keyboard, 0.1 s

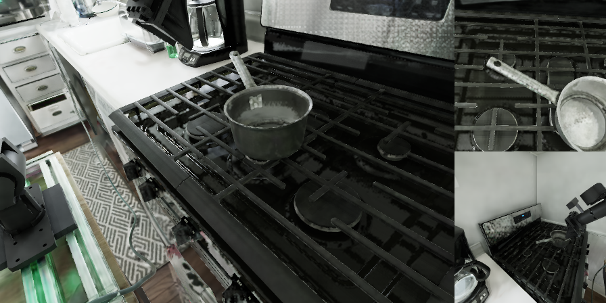R -105 140 505, 59 70 39, 61 -7 -79, 60. Camera 364, -8 61 79, 99 13 0

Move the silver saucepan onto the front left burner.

> d8 f4 s6 k2 q2 j1 x2
